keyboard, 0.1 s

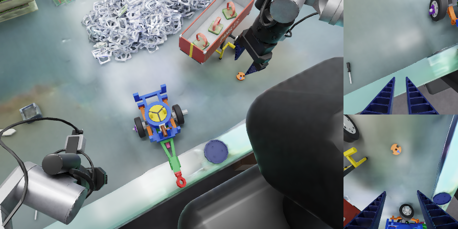R 238 770 468, -13 99 -4, 47 3 -88, 62. L -222 746 96, -1 97 26, 100 0 6, 23. Camera 918, 0 94 35, 100 0 0

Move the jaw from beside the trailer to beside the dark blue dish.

R> d7 f11 w7 e2 l1
